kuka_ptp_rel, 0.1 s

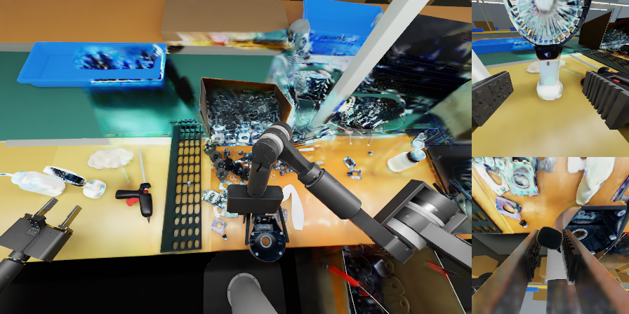R joints -41 107 45 -55 44 113 57, 374 40 110, -40 4 -92, -6 -100 -2, 23. L joints -83 -90 40 -109 -75 74 70, 439 614 90, 91 -33 -26, -34 -94 0, 76. Camera 323 120 735, 38 -7 -92, -5 -100 6

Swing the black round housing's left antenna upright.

R: PTP_REL {A1 0.24, A2 0.16, A3 0.54, A4 1.20, A5 0.34, A6 0.07, A7 -0.83}
R: GRIP(21.9)
L: GRIP(75.8)
